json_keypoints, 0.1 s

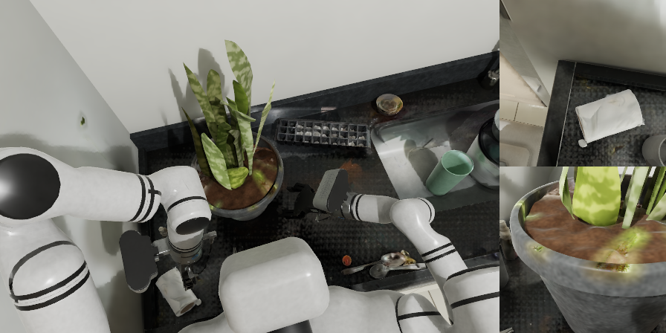R 348 -65 115, 48 66 -58, 81 -58 0, 62. L 194 199 212, -4 28 -96, 98 18 1, 45. Camera 1 1 960, 49 1 -87, -18 -98 -11
{"right": {"points": [290.3, -145.0, 184.3, 314.4, -41.5, 115.1, 380.9, -89.5, 115.1]}, "left": {"points": [198.3, 164.7, 327.3, 225.6, 204.3, 212.6, 161.6, 192.8, 211.8]}}

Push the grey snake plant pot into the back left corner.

{"right": {"points": [291.1, -147.2, 183.7, 315.2, -44.0, 114.0, 381.7, -91.9, 114.3]}, "left": {"points": [193.1, 174.0, 327.4, 218.5, 213.6, 212.5, 156.0, 201.8, 212.2]}}
